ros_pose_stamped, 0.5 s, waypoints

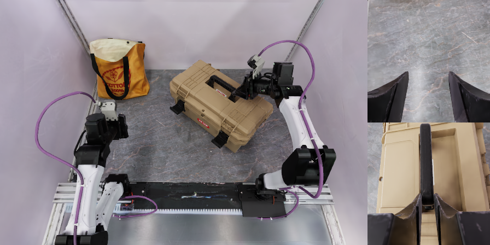R 366 -185 272, 52 75 -41, 71 -65 -27, 17. L 229 310 213, 84 2 -55, 2 -100 -1, 56. Camera -166 9 954, 49 3 -87, 1 -100 -3
right_pose: {position: {x: 0.3661, y: -0.1853, z: 0.2716}, orientation: {x: -0.794, y: -0.270, z: -0.440, w: 0.322}}
right_gripper: {position: 0.0172}
left_pose: {position: {x: 0.2287, y: 0.3097, z: 0.2127}, orientation: {x: -0.879, y: -0.006, z: -0.476, w: 0.006}}
left_gripper: {position: 0.0562}

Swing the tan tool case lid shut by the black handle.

right_pose: {position: {x: 0.3529, y: -0.1728, z: 0.2745}, orientation: {x: -0.747, y: -0.359, z: -0.526, w: 0.190}}
right_gripper: {position: 0.0042}
left_pose: {position: {x: 0.2288, y: 0.3096, z: 0.2129}, orientation: {x: -0.879, y: -0.006, z: -0.476, w: 0.006}}
left_gripper: {position: 0.0564}
